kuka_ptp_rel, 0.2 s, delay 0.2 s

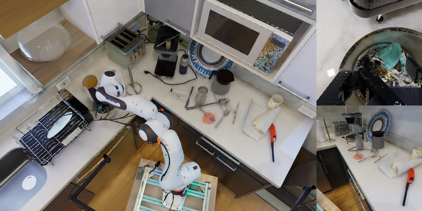R joints 37 43 26 -69 6 114 98, 673 -370 96, 28 29 -91, 70 -71 -1, 60. Camera 56 276 1502, 13 -48 -87, -97 -25 0

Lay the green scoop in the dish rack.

PTP_REL {A1 -0.04, A2 0.82, A3 -0.06, A4 -0.22, A5 0.02, A6 0.90, A7 -0.36}
GRIP(60.2)
